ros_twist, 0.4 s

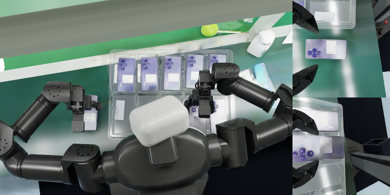R 162 -214 50, -41 8 -91, 19 98 -1, 78. L 265 274 82, -6 2 -100, 17 99 1, 92. Camera 11 47 1700, 16 -3 -99, -17 -99 0

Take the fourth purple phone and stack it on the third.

right_twist: {linear: {x: 0.002, y: -0.005, z: -0.001}, angular: {x: -0.02, y: 0.00, z: 0.00}}
right_gripper: {position: 0.065}
left_twist: {linear: {x: -0.003, y: 0.000, z: 0.000}, angular: {x: 0.00, y: 0.01, z: 0.00}}
left_gripper: {position: 0.092}
